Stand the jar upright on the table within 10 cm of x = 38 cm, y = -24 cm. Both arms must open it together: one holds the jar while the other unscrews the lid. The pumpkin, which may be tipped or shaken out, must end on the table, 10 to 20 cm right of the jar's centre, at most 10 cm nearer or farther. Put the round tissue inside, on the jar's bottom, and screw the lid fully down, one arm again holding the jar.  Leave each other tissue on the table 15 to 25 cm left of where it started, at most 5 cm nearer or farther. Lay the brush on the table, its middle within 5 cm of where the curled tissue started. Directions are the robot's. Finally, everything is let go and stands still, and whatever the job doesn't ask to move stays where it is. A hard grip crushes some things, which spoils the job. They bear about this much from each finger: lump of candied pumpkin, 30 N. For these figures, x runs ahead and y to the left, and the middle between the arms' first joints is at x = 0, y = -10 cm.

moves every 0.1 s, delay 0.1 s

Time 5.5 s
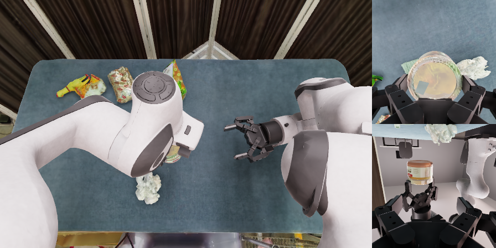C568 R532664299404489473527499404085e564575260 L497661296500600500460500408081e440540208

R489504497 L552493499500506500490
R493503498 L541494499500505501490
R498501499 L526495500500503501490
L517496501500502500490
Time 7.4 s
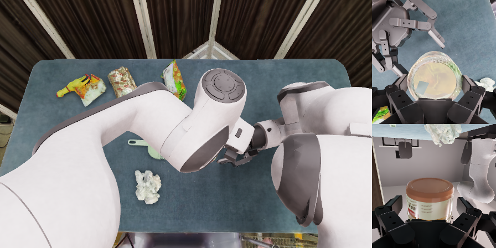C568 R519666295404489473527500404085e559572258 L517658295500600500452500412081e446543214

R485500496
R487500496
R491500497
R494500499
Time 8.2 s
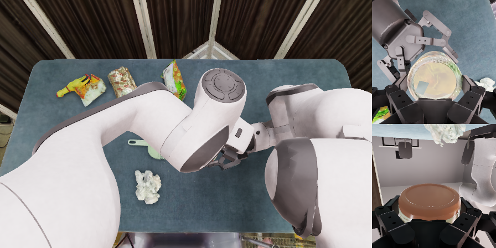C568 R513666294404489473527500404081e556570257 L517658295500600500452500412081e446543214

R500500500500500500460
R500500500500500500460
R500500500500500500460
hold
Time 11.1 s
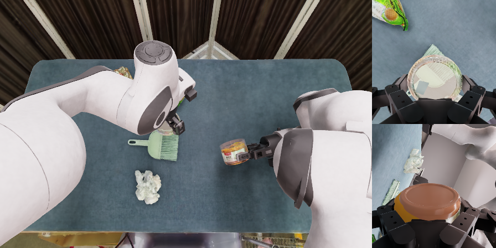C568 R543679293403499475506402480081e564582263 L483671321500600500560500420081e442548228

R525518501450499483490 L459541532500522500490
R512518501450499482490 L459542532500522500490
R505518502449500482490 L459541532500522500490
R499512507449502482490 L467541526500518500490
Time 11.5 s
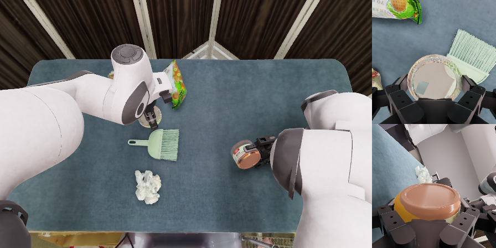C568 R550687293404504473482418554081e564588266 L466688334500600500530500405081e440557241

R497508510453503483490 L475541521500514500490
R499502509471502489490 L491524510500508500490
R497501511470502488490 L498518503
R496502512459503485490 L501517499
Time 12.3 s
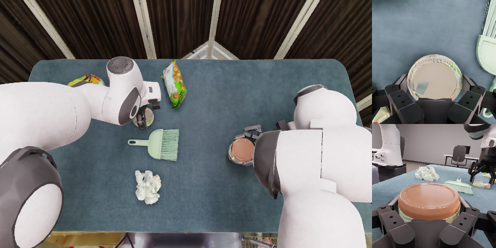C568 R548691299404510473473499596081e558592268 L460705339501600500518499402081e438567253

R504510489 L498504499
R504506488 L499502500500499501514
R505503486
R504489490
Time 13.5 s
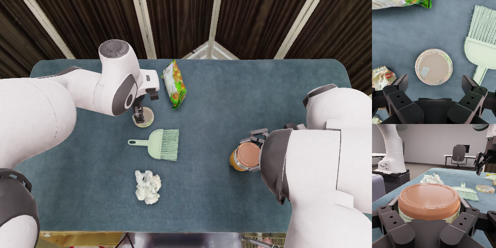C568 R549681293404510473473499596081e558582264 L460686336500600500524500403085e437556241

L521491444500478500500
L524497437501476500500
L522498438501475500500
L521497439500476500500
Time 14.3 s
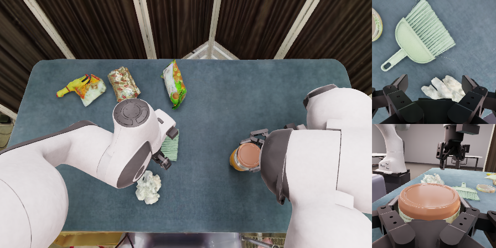C568 R549681292404510473473500596081e558582264 L477682290500600500579500438085e439542214

L506499484500494499500
L502500494
L501500497
hold
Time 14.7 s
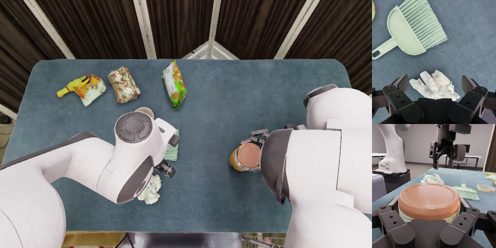C568 R549681292404510473473500596081e558582264 L478682286500600500582500442085e439541210

hold
R499498500505500502490 L502507500500500500460
R498497500510500503490 L504515502500500500460
R497495500518499506490 L504529503500500500460
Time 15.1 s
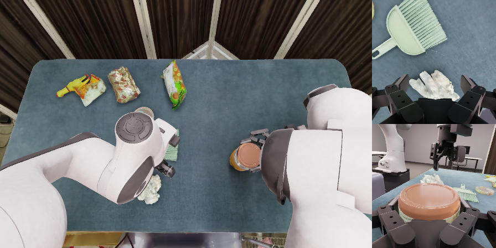C568 R549680293404510473473492596081e559581264 L478684286500600500582500442072e440542214

R496493500525499509490 L503538504500500500466
R496493500527498510490 L501539503501501500477
R497493499528499510490 L500536503501500500486
R497493500528498510490 L497522496501500500500
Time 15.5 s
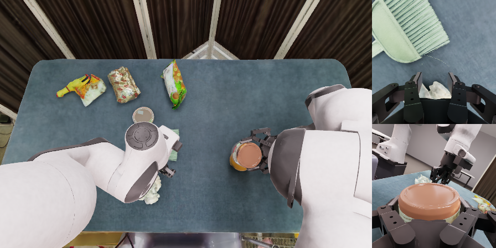C568 R548677293403508475475450583081e561578262 L479700287500600500582499442038e444547224

R496492499528498510490 L493511490500502500500
R496493499528498510490 L493501486500509500500
R496493499527499510490 L494499487500516500500
R495494499527499510490 L497499488501519500500
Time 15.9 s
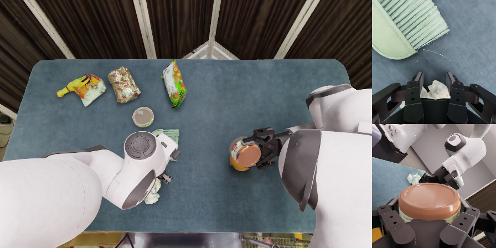C568 R546674293403504475483417553081e564576260 L477702282500600499573499432038e445548226

R495494500528499510490 L496499488501520500500
R493494500528499509490 L492499487500520500500
R493494500528500509490 L490500487500520500500
R492495499528500510490 L484500487500520500500
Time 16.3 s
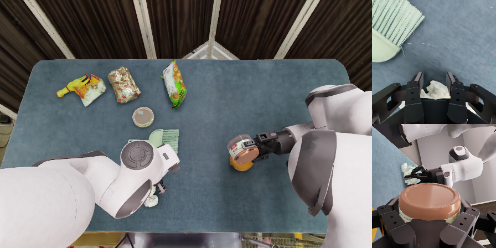C568 R543671293403502475495401513081e566574258 L474702277500600500549500413038e442546224

R492496499528500510490 L481500486500520499500
R491497499528500510490 L474499487500518499500
R490496499528500510490 L470499489501517500500
R490496499528501510490 L467499491500515500500
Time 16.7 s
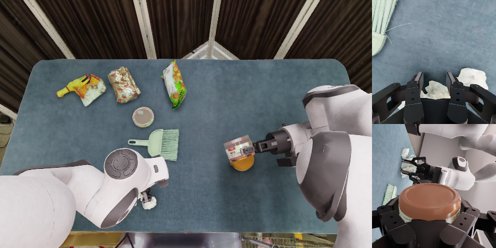C568 R539669293403498475510405469081e568572257 L464702272500600500523500403038e438545222

R489497500528501510490 L465499494500512500500
R488497500528502510490 L463499498500509499500
R487497501528502510490 L466500498501507499500
R487498501527502510490 L467500499500506500500
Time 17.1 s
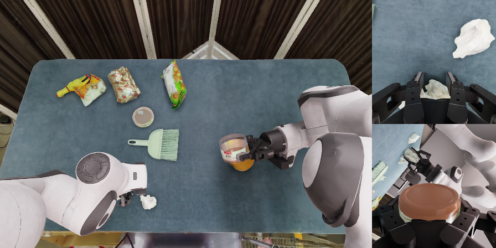C568 R535667293403495475521430432081e569571255 L450702271500600500509500400038e433543220

R488498501527502510490 L466500500500505500500
R487498501527502510490 L465499502500505500500
R487498500527502510490 L466500502500504500500
R486498500524502509490 L477500502
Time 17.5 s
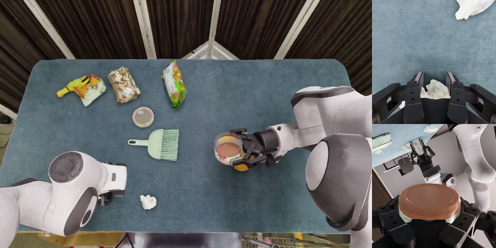C568 R529666293404491474527467409081e570570255 L435702272500600499502499400038e429543219

R486498501521502508490 L486500501501502500500
R485498501517502506490 L502498501
R484499501513501505490 L511496500
R483499501508501503490 L524484494499498500500
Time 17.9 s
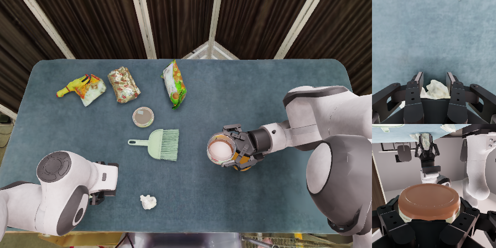C568 R523665293404490473528495404081e569570255 L434702272500600500500500400038e429542215

R483501501505501502490 L530474489498496501500
R483501501 L532467484498496501500
R483500501 L531467484498496501500
R486500501 L526473486498496500500
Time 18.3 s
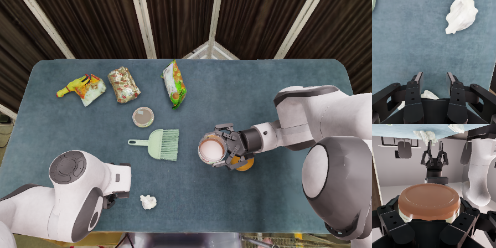C568 R516666293404489473527500404081e567569255 L447690267499600498506498400038e435539200

R488500501 L521477489498496500500
R493500501 L512487492
R495500502 L508492495
R498500502 L503497498
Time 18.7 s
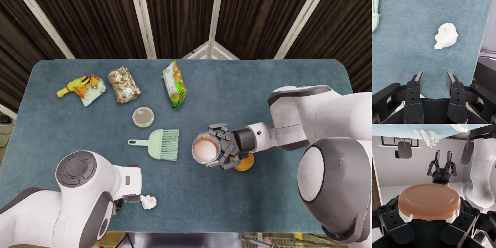C568 R513666293404489473527500404081e566569255 L453683264499600496509496400038e437538187

L501499498
hold
hold
hold
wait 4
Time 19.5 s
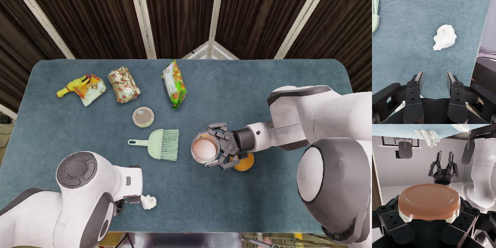C568 R513666294404489473527500404081e566569255 L454683263499600496509496401038e437538186

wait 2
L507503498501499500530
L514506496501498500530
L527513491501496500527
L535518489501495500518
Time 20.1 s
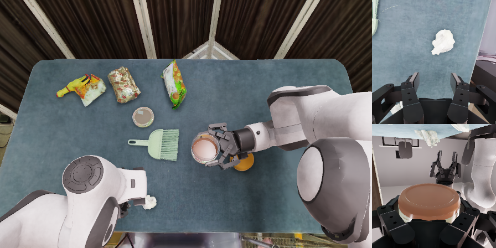C568 R513666294404489473527500404081e566569255 L459685261499600497513497401060e438538188

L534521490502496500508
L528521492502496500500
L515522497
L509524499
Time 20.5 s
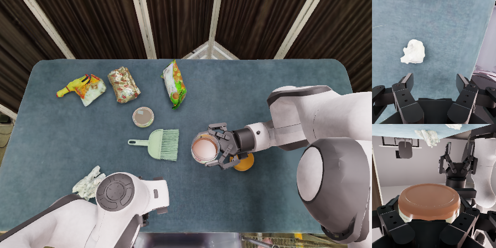C568 R513666294404489473527500404081e566569255 L471694257499600499517499402068e440539200

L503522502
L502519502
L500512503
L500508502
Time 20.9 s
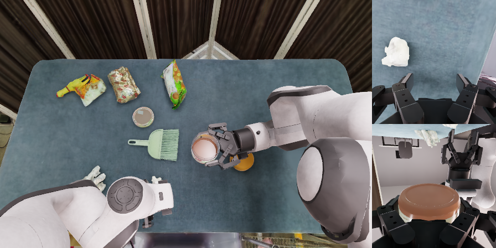C568 R513666294404489473527500404081e566569255 L471701257499600499518499402068e439542214

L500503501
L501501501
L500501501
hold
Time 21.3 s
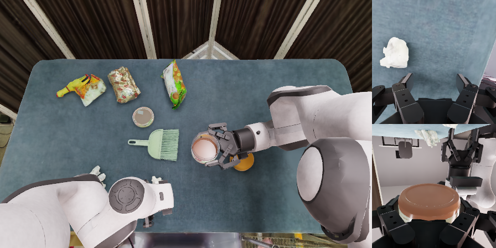C568 R513666294404489473527500404081e566569255 L471702257499600499518499402068e438542217

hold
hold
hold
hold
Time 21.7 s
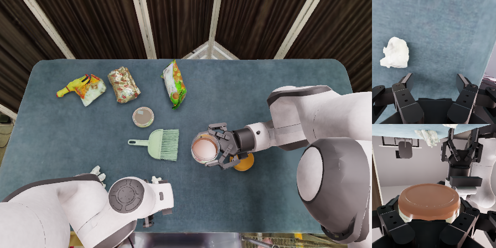C568 R513666294404489473527500404081e566569255 L471702257499600499518499402068e438542217

hold
hold
L500492500
L500485500
L500474504
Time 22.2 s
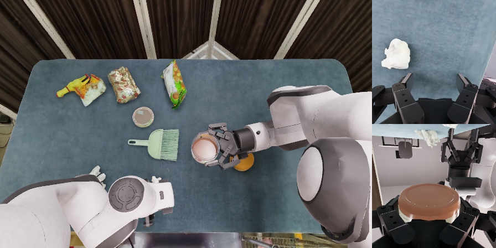C568 R513666294404489473527500404081e566569255 L472700258500600499518499402068e439542212

L502469506
L510478520500499499500
L515491530
L514507532
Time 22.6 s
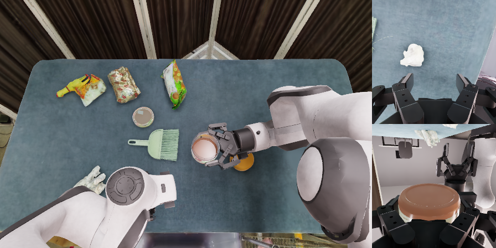C568 R513666294404489473527500404081e566569255 L476690265500600501519501402068e441540202

L511512526
L506515513
L503519505
L500520501
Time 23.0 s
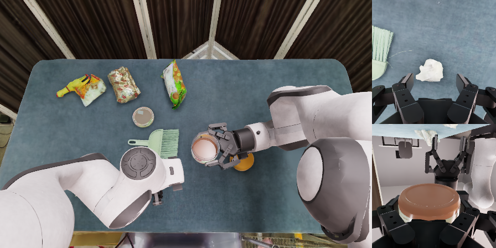C568 R513666294404489473527500404081e566569255 L479697272500600499519499402068e437543219

L500517502
L500510502
L501506501
L500502500
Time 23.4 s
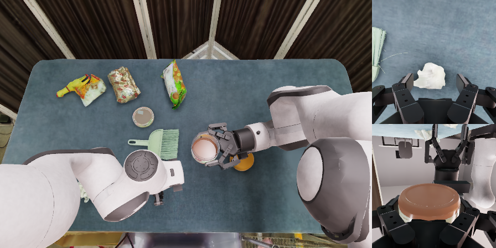C568 R513666294404489473527500404081e566569255 L479702272500600499519499402068e436546226

hold
hold
hold
hold
L500500500500500500460
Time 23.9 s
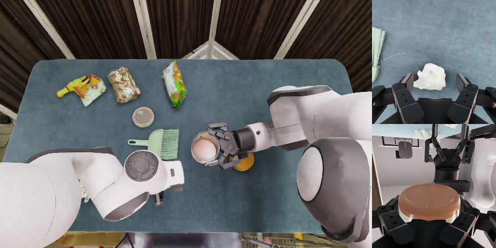C568 R513666294404489473527500404081e566569255 L479702272500600500519500402068e437547227

L500500500500500500460
L500500500500500500460
L500500500500500500460
L500500500500500500460
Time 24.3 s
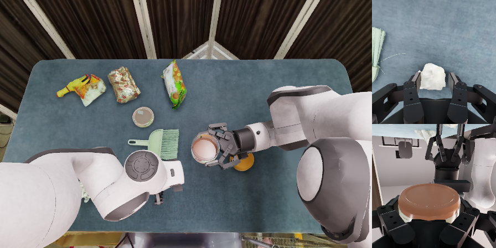C568 R513666294404489473527500404081e566569255 L479702272500600500519500402035e437547227

L500499500500500500465
L500499500500500500476
L500499500500500500478
L500491500500500500478
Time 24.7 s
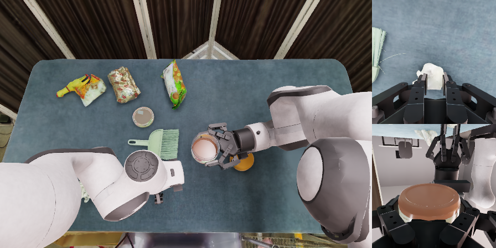C568 R513666294404489473527500404081e566569255 L479702272500600500519500402022e437546225

L500482500500500500478
L503465501499500499490
L508454502497500498490
L516445507494499496490
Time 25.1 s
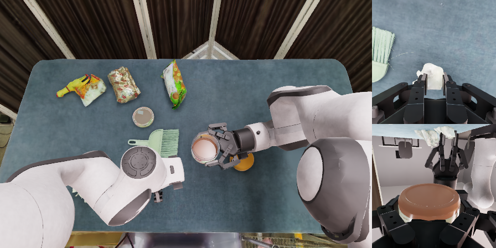C568 R513666294404489473527500404081e566569255 L480691274502600499519499402022e438542213

L524440510493498494490
L528440513492498493490
L524445513492497493490
L523446513491497493490
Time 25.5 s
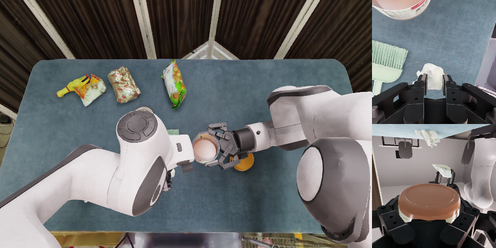C568 R513666294404489473527500404081e566569255 L490666278510599489523487403022e443539195

L525444513492498493490
L529453514494498495490
L532464517495498496490
L539485520496499498490
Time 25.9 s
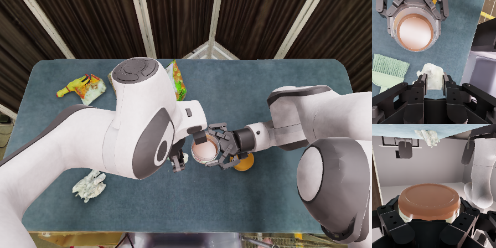C568 R513666294404489473527500404081e566569255 L502646284519596481524477406022e442539198

L542496525
L538504522
L530503518
L515504511
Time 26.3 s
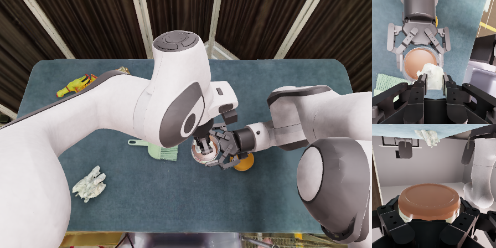C568 R513666294404489473527500404081e566569255 L517646293519596479525475406022e440542213

L509506506
L502505501
L501502501
hold
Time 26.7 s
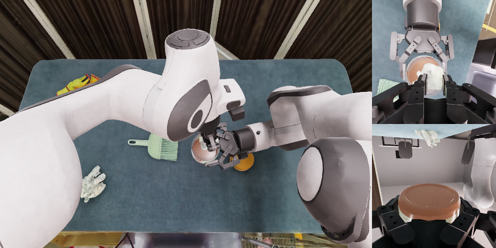C568 R513666294404489473527500404081e566569255 L519648294519596479525475406022e439543218

hold
L501503500
L501506500
L500514500
L500519501
L500519502
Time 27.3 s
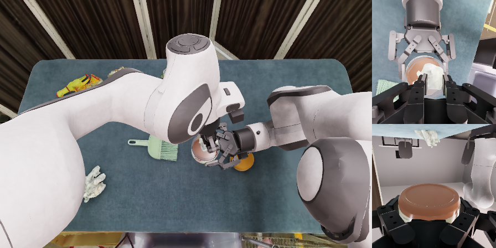C568 R513666294404489473527500404081e566569255 L519653294519596479525475406022e439544220

L501516501
L501509501
L501506500
L500502501500500500515
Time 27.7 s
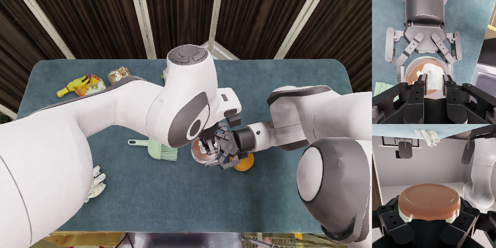C568 R513666294404489473527500404081e566569255 L519657294519596479525475406022e439545223

L500501501500500500515
L500500501500500500515
L501500501500500500514
L501500500500500500505
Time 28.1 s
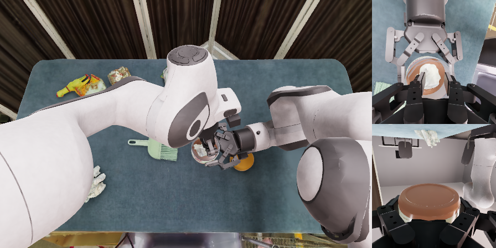C568 R513666294404489473527500404081e566569255 L519657294519596480525475406037e439545223

hold
hold
hold
hold
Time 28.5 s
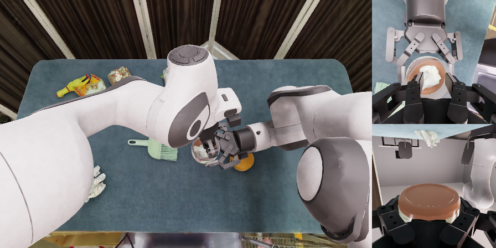C568 R513666294404489473527500404081e566569255 L519657294519596480525475406037e439545223

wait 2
L500493500
L500485500
L490477507501501501500
R500502500 L480474514503502502500
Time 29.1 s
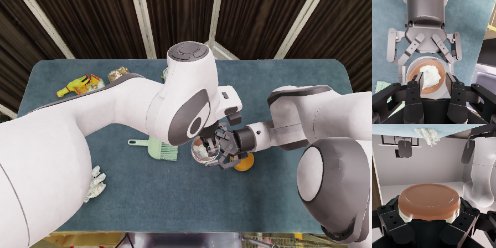C568 R513666294404489473527500404081e566569255 L518652295518596480524476406037e439544222

L459486528505502504540
L448498536506502505540
L445511537506502505540
L449515536506503505536
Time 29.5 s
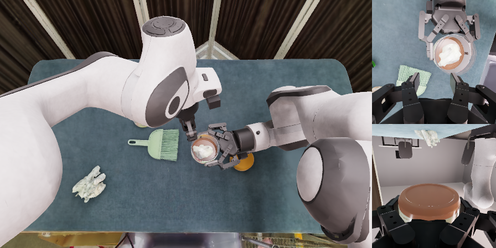C568 R513666294404489473527500404081e565569255 L499650309512598487523485404059e436544221

L453527530505503504526
L453536528504502503517
L453542526504501503507
L454543526504501503500
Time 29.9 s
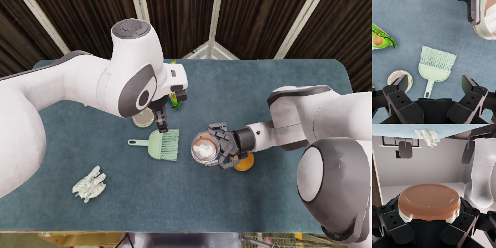C568 R513666294404489473527500404081e566569255 L479664321507600493521491403085e431547229

L455541525503502503500
L455542526503502503500
L454542527504501503500
L456541527504501503500
